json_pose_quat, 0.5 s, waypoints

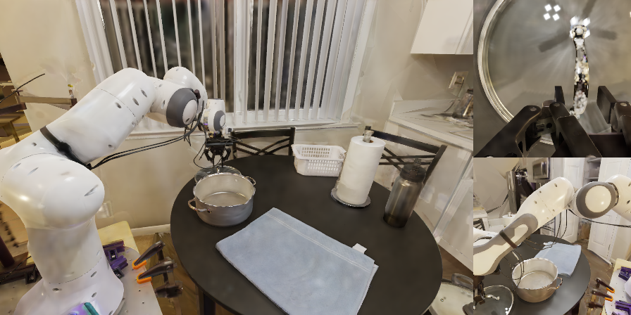R 610 457 74, 1 0 -100, -88 47 -1, 40. Camera 91 -482 628, 51 75 -43, 83 -56 1
{"arm": {"position": [0.610, 0.457, 0.074], "rotation": [0.005, -0.516, 0.857, -0.003], "gripper": 0.040}}

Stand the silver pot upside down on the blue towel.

{"arm": {"position": [0.577, 0.424, 0.174], "rotation": [0.004, -0.558, 0.830, -0.002], "gripper": 0.028}}
